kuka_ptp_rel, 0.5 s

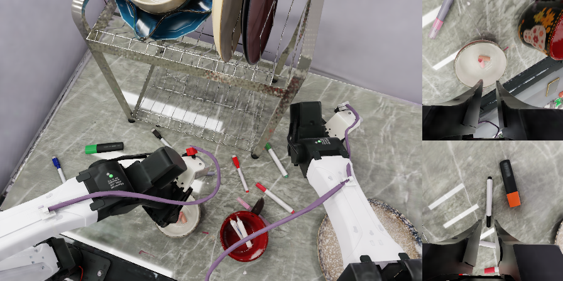R joints 22 123 95 -36 35 46, 482 -184 67, 57 -37 -73, -53 -85 2, 27. L joints -38 83 59 -46 14 -16, 195 93 102, 11 -40 -91, -42 -85 32, 28. Camera 169 -9 760, 32 11 -94, 33 -94 0

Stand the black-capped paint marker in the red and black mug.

R: PTP_REL {A1 -1.41, A2 4.32, A3 0.66, A4 3.69, A5 -0.10, A6 0.01}
R: GRIP(27.5)
L: GRIP(28.1)
